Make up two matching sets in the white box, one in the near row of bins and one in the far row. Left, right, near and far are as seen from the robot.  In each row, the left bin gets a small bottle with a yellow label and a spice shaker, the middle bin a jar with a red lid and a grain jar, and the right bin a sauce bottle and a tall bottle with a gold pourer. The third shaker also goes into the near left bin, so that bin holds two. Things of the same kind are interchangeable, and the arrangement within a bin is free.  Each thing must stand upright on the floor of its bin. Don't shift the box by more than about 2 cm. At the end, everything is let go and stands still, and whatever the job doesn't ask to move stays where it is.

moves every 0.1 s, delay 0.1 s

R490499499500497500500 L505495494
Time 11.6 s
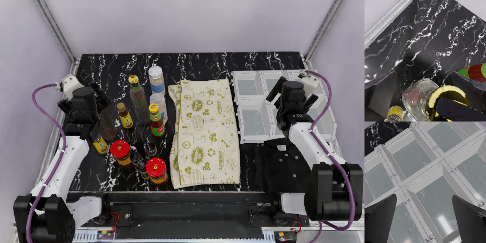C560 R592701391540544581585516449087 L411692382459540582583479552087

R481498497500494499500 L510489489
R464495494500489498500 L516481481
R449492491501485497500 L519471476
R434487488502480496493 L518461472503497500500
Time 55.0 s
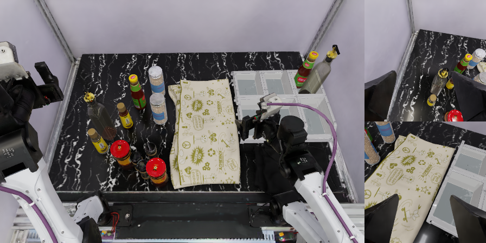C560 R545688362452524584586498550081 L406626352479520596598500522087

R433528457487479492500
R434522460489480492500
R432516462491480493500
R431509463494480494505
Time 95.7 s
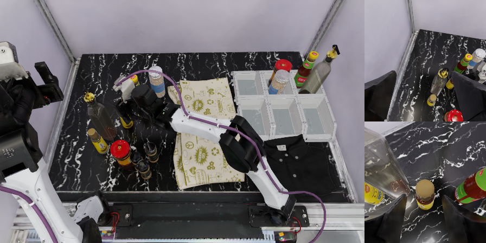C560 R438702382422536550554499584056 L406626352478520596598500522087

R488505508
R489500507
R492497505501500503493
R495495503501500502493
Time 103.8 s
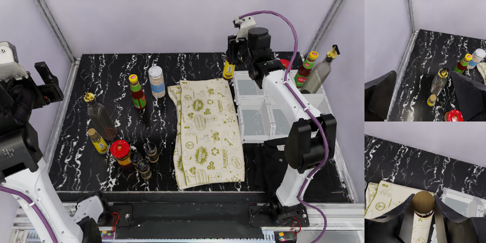C560 R539675427469536588594500533029 L406626352478520596598500522087

R560502527498516500490
R554513523497514500490
R537522514497511500490
R523523509499508500490
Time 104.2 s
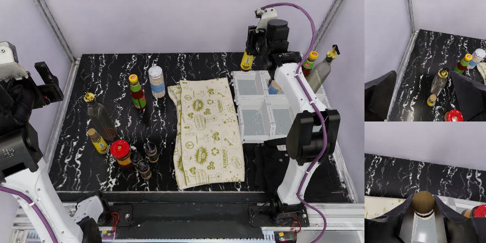C560 R560675437484535592598499517029 L406626352478520596598500522087

R512525505501505500490
R507530504501504501490
R504534503501503501490
R502532504502503501490
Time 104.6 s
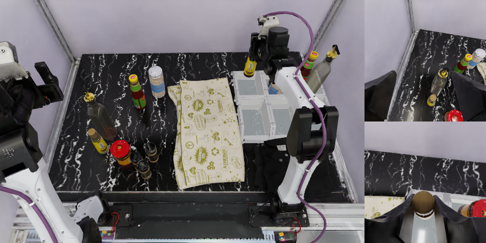C560 R564685437487538592599499514029 L406626352478520596598500522087

R500531506503503501490
R499530507504503501490
R498527508504503501490
R496524507503503500490
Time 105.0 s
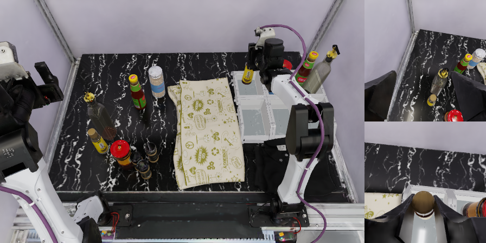C560 R564696438487538592599499514029 L406626352478520596598500522087

R495516507503503500490
R494511505503503500490
R495506504503502501490
R496506503503503501490
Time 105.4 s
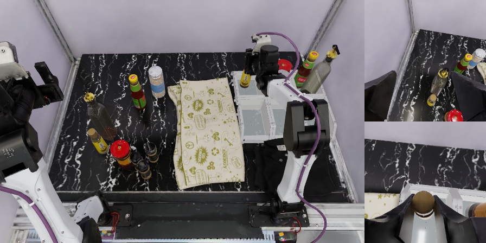C560 R563703439488537592599499514029 L406626352478520596598500522087

R498504502502503501490
R499504502
R499502501
R499502501
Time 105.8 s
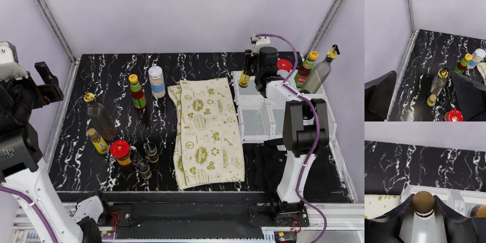C560 R562704439488536593599499513029 L406626352478520596598500522087

R499502500
R499502500
R499503500
R499503500
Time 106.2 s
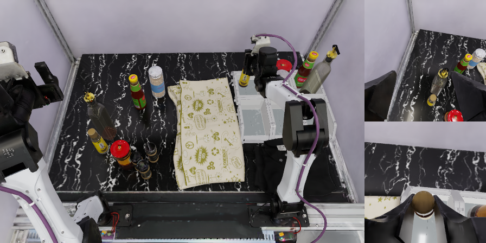C560 R562703440489535593599499512029 L406626352478520596598500522087

R500502500
hold
hold
hold
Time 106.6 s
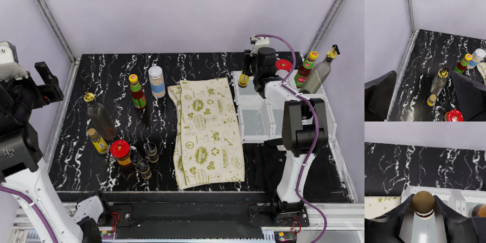C560 R562704440490535593599500511029 L406626352478520596598500522087

hold
R500504500
R500509500
R500508500
R500506500
R500502500500499500519
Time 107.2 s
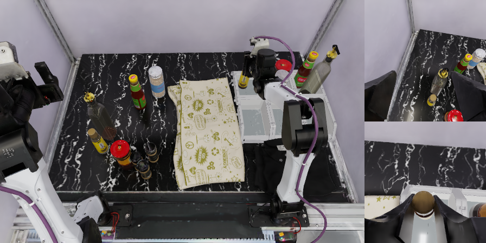C560 R562706439490535593599500511029 L406626352478520596598500522087

R500502500500499500519
R500502500499499500518
R500506498
R500509496496499499500
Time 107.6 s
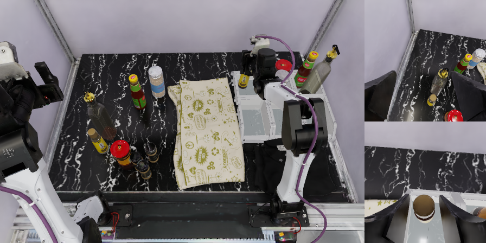C560 R562704440490532594599500511047 L406626352478520596598500522087

R500509496496499499500
R500509496496499499500
R501499489496499499500
R502488482497500500500
R503478472
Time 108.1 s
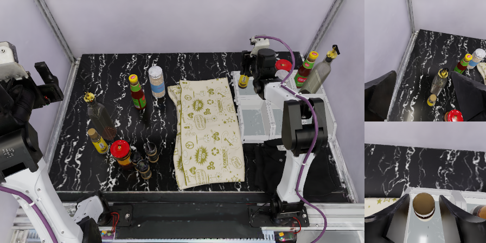C560 R562705440490533594599500511047 L406626352478520596598500522087

R504466465
R498456461503498500500
R492454461504497500500
R474464459504493500500
